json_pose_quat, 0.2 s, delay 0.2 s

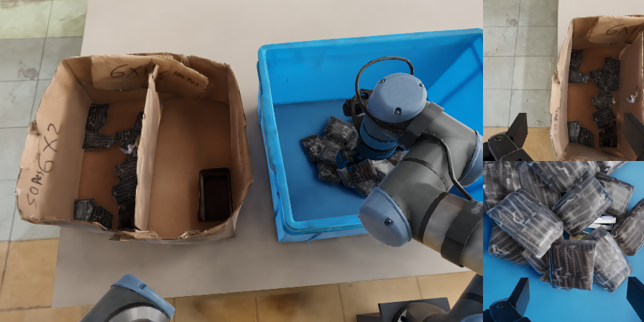R 389 -272 113, 4 -24 -97, 15 -96 24, 88. L 371 417 425, 48 2 -88, 0 -100 -2, 88. Camera 117 77 836, 38 -7 -92, -8 -100 4
{"right": {"position": [0.389, -0.272, 0.113], "rotation": [0.120, 0.990, 0.076, 0.011], "gripper": 0.088}, "left": {"position": [0.371, 0.417, 0.425], "rotation": [0.012, -0.969, 0.001, -0.246], "gripper": 0.088}}

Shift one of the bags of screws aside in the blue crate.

{"right": {"position": [0.388, -0.273, 0.103], "rotation": [0.111, 0.991, 0.077, 0.007], "gripper": 0.073}}
